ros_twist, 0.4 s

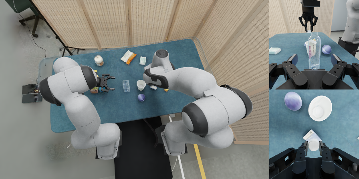R 407 -130 144, -1 0 -100, 95 31 -1, 27. L 389 182 133, -6 -98 -21, -100 6 0, 85. Camera -37 44 1114, 35 -2 -94, -5 -100 0

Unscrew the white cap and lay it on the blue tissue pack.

right_twist: {linear: {x: 0.006, y: -0.068, z: -0.096}, angular: {x: 0.01, y: -0.02, z: -0.14}}
right_gripper: {position: 0.000}
left_twist: {linear: {x: 0.000, y: 0.000, z: 0.000}, angular: {x: 0.00, y: 0.00, z: 0.01}}
left_gripper: {position: 0.085}
